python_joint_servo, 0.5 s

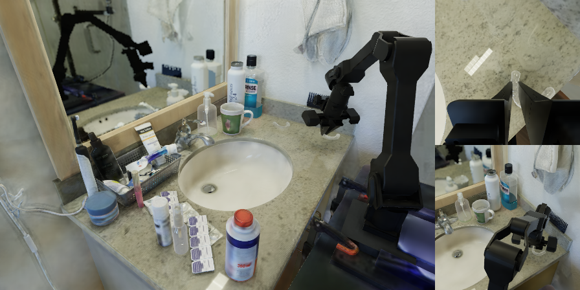R joints -58 116 78 -37 -3 -10, 229 -358 55, 18 -19 -97, -74 -67 0, 6. Camera 63 551 496, 50 -71 -51, -82 -57 0
arm.servo_j([-1.020, 2.020, 1.356, -0.650, -0.046, -0.174])
arm.gripper.move(0.006)

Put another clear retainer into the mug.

arm.servo_j([-0.923, 2.088, 1.517, -0.642, -0.066, 0.084])
arm.gripper.move(0.000)
